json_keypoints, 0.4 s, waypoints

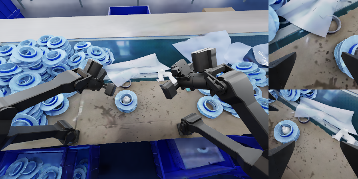R 187 -200 240, 55 43 -72, 61 -79 0, 85. L 252 125 124, 45 -25 -86, -48 -87 0, 85. Camera -98 -23 668, 50 -3 -87, -6 -100 0
{"right": {"points": [121.6, -251.0, 326.3, 155.0, -158.4, 239.8, 219.5, -241.4, 239.8]}, "left": {"points": [198.3, 154.6, 226.7, 226.7, 79.1, 123.4, 277.8, 171.3, 123.8]}}

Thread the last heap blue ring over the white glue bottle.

{"right": {"points": [121.7, -251.0, 326.5, 155.2, -158.6, 239.9, 219.7, -241.4, 240.1]}, "left": {"points": [267.6, 254.2, 226.9, 339.9, 219.4, 123.1, 314.2, 322.3, 124.9]}}
